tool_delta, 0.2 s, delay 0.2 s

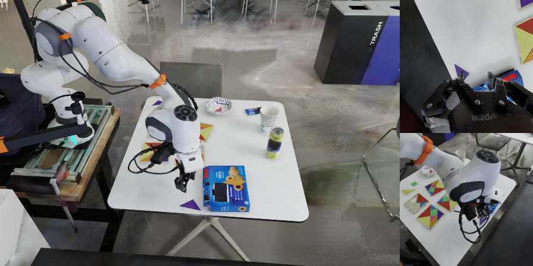R -47 848 694, -1 100 4, 44 -3 90, 61. Camera 920, 0 65 76, 100 0 0

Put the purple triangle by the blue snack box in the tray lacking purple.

R471471560504497477500
